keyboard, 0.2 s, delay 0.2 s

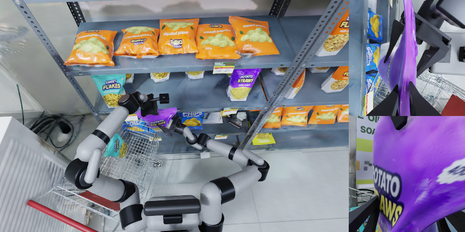R -78 939 545, -91 -12 41, 42 -19 89, 64. L -94 851 533, 40 91 7, 10 4 -99, 9. Camera 1124, -1 86 52, 100 1 0

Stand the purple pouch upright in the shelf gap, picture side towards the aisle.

R> d1 f1 w1 x41 L> z35
